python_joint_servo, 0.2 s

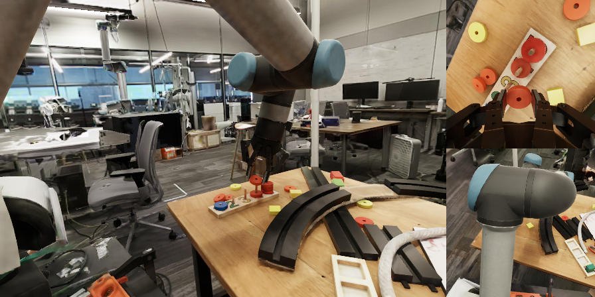R joints -177 -61 90 -109 -79 -27, 595 210 89, -18 18 -97, 46 -85 -25, 34. Camera 162 -228 302, 58 79 -22, 80 -60 -5
arm.servo_j([-3.095, -1.067, 1.571, -1.899, -1.375, -0.480])
arm.gripper.move(0.034)

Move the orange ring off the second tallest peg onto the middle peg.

arm.servo_j([-3.058, -1.037, 1.541, -1.856, -1.422, -0.214])
arm.gripper.move(0.017)
